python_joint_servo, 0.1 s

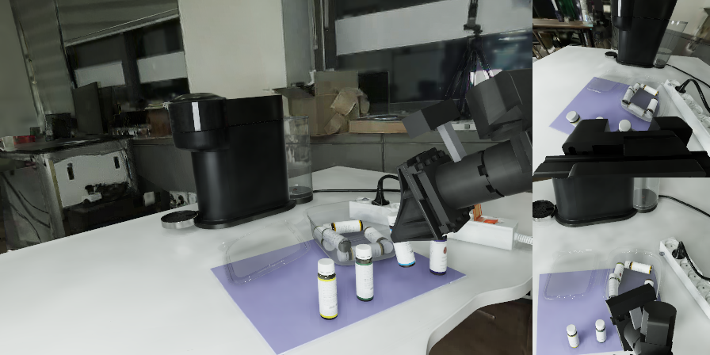R joints -19 100 34 36 -29 -19, 403 -65 89, 88 21 -43, 26 -96 7, 20. Camera 71 313 294, 87 -45 -22, -47 -88 -9
arm.servo_j([-0.330, 1.739, 0.602, 0.628, -0.499, -0.340])
arm.gripper.move(0.020)

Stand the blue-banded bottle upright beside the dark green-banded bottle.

arm.servo_j([-0.364, 1.889, 0.525, 1.077, -0.526, -0.189])
arm.gripper.move(0.009)
